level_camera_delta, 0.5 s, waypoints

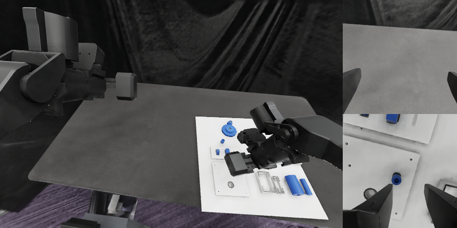R 248 474 175, -2 100 10, 98 0 18, 31. L -168 263 328, 10 62 78, 99 -2 -11, 86. Camera 553, 0 77 64, 100 0 0

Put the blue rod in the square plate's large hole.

R620496560499552500500 L500500500500500500500
